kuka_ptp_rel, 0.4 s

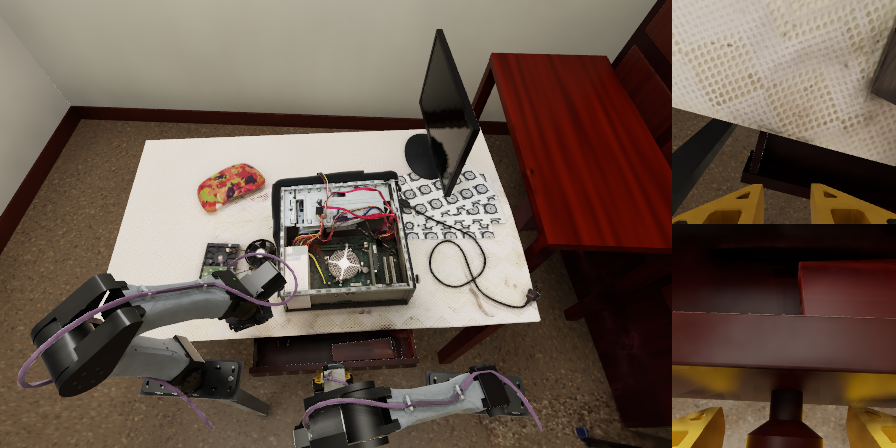R joints 105 160 66 -3 52 99, 49 6 -72, 78 13 -62, 16 -99 -1, 53. L joints -43 79 26 -34 -10 -65, 150 206 125, 16 8 -98, 38 -93 -1, 17. Camera -110 -12 1003, 52 3 -85, 5 -100 0

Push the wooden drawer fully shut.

R: PTP_REL {A1 -8.12, A2 3.07, A3 0.08, A4 13.80, A5 5.89, A6 -11.84}
R: GRIP(53.4)
L: PTP_REL {A1 13.04, A2 0.13, A3 1.11, A4 0.75, A5 1.36, A6 13.30}
L: GRIP(18.2)
